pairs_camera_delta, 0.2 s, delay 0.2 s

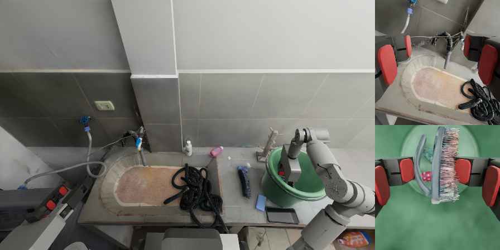R 606 364 1043, 22 71 67, -20 70 -68, 47. L -487 261 706, 1 -41 91, 95 -30 -14, 106. Camera 1109, -2 -70 -71

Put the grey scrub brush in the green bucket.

R: position x=+0 y=+2 z=+2 rotation rx=-0.2 ry=+0.0 rz=+0.2 grip=-10 | L: position x=+2 y=+0 z=+1 rotation rx=-0.1 ry=+0.0 rz=+0.1
